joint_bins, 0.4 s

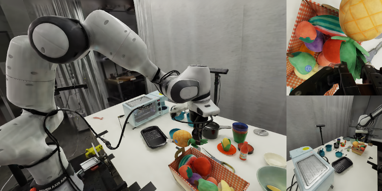R joints -36 26 11 -110 -7 135 49, 563 -266 206, -1 1 -100, 94 35 -1, 22. Camera 121 -551 636, 51 80 -33, 80 -58 -16

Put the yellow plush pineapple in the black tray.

142 115 130 106 129 138 164 0
